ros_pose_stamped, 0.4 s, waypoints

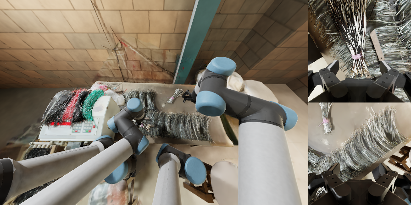R 329 -221 324, 1 -3 -100, -68 -73 1, 85. L 293 107 122, 0 0 -100, 90 -43 0, 85. Camera 79 7 795, 50 0 -86, 0 -100 0
right_pose: {position: {x: 0.3290, y: -0.2206, z: 0.3236}, orientation: {x: 0.930, y: -0.366, z: 0.011, w: 0.009}}
right_gripper: {position: 0.0849}
left_pose: {position: {x: 0.2929, y: 0.1071, z: 0.1215}, orientation: {x: 0.846, y: 0.532, z: 0.001, w: 0.001}}
left_gripper: {position: 0.0850}

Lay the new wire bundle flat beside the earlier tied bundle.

right_pose: {position: {x: 0.3289, y: -0.2206, z: 0.3235}, orientation: {x: 0.930, y: -0.366, z: 0.011, w: 0.009}}
left_pose: {position: {x: 0.2857, y: 0.1050, z: 0.0613}, orientation: {x: 0.810, y: 0.586, z: 0.003, w: -0.002}}
